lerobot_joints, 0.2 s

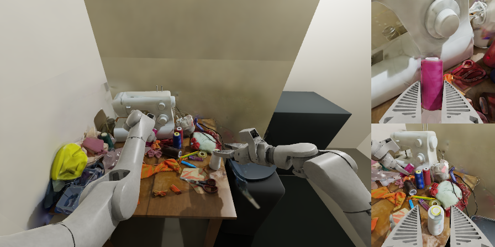R joints -56 -37 3 -128 27 -57 24, 568 -154 153, 67 49 -56, 59 -81 1, 71. L joints 16 -9 -3 -71 56 58 -39, 753 235 55, 62 4 -78, -27 -92 -27, 52. Base. Camera 50 23 661, 82 -1 -57, 0 -100 2
{"right_j1.pos": -56.2, "right_j2.pos": -37.4, "right_j3.pos": 2.7, "right_j4.pos": -128.2, "right_j5.pos": 27.4, "right_j6.pos": -57.3, "right_j7.pos": 24.0, "right_grip.pos": 59, "left_j1.pos": 16.4, "left_j2.pos": -9.2, "left_j3.pos": -3.4, "left_j4.pos": -70.6, "left_j5.pos": 55.8, "left_j6.pos": 58.0, "left_j7.pos": -38.7, "left_grip.pos": 43, "forward.pos": 0.0, "left.pos": 0.0, "turn_left.pos": 0.0}

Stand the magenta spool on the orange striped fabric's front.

{"right_j1.pos": -56.2, "right_j2.pos": -37.4, "right_j3.pos": 2.7, "right_j4.pos": -128.2, "right_j5.pos": 27.4, "right_j6.pos": -57.3, "right_j7.pos": 24.0, "right_grip.pos": 61, "left_j1.pos": 16.4, "left_j2.pos": -9.2, "left_j3.pos": -3.4, "left_j4.pos": -70.6, "left_j5.pos": 55.8, "left_j6.pos": 58.1, "left_j7.pos": -38.7, "left_grip.pos": 39, "forward.pos": -0.1, "left.pos": 0.0, "turn_left.pos": 0.0}
